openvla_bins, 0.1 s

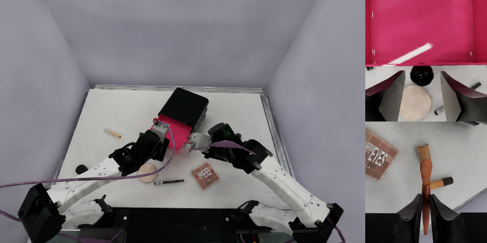R 139 110 774, -28 1 96, 26 -96 8, 9. L -101 115 850, 33 -23 91, 89 39 -23, 51. Camera 938, 3 -55 -84

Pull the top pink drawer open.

128 128 128 128 128 128 0 128 128 128 128 128 128 149
